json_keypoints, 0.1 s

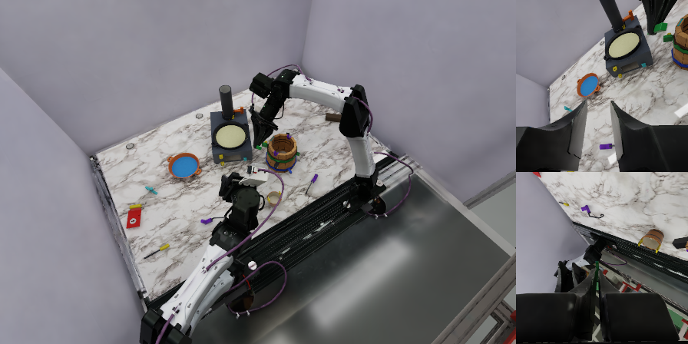R 316 1 203, -14 68 -72, -34 -72 -61, 3. L 219 156 235, 93 -34 -12, -35 -78 -51, 34. Camera -183 311 940, 45 -29 -85, -54 -84 0
{"right": {"points": [332.1, -80.8, 289.5, 319.6, 9.0, 210.0, 311.8, -7.6, 195.9]}, "left": {"points": [106.6, 196.4, 249.8, 209.2, 134.9, 221.2, 228.1, 177.2, 248.8]}}

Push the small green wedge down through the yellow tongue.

{"right": {"points": [324.3, -79.8, 300.1, 306.7, 13.0, 225.4, 299.6, -0.7, 212.7]}, "left": {"points": [115.4, 165.0, 229.8, 212.3, 90.1, 218.3, 231.3, 129.3, 250.6]}}
